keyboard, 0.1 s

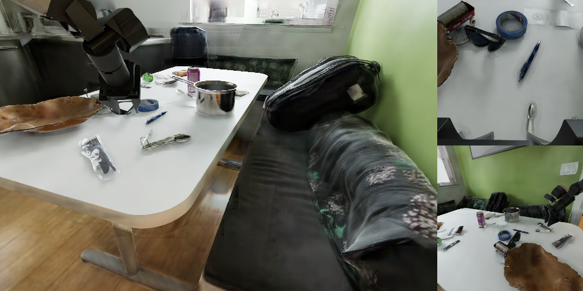R -239 202 548, -10 71 70, 99 -1 15, 44. Camera 299, 2 48 87, 100 -4 0

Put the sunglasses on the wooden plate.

> a5 r1 w10 i1 q3 l2 x1
